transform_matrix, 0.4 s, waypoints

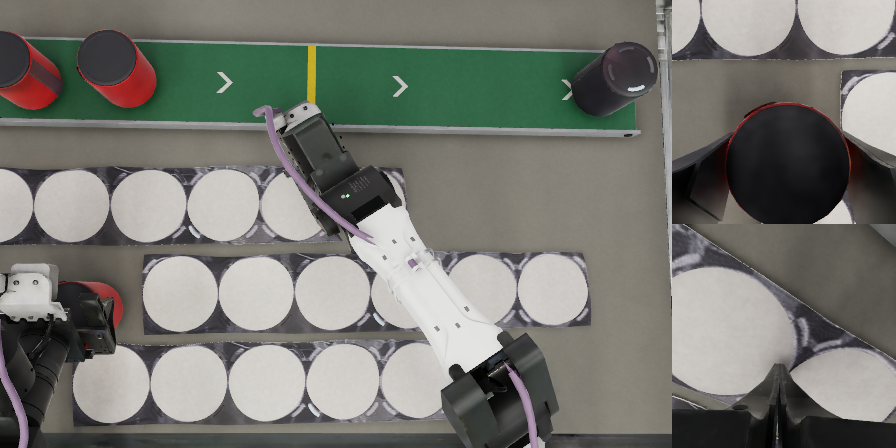R 430 -27 18, 29 18 -94, 51 -86 -1, 0. L 272 309 86, 74 2 -67, 2 -100 0, 81. Camera 303 -12 878, 10 -3 -99, 1 -100 3
right matrix: 0.809 0.511 0.290 0.430 0.479 -0.860 0.179 -0.027 0.340 -0.006 -0.940 0.018; gripper: 0.000
left matrix: 0.669 0.021 0.743 0.272 0.014 -1.000 0.016 0.309 0.743 0.000 -0.669 0.086; gripper: 0.081

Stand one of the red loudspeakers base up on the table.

right matrix: 0.810 0.521 0.270 0.427 0.491 -0.853 0.174 -0.031 0.322 -0.008 -0.947 0.004
left matrix: 0.648 0.021 0.762 0.278 0.014 -1.000 0.016 0.309 0.762 0.000 -0.648 0.080; gripper: 0.060
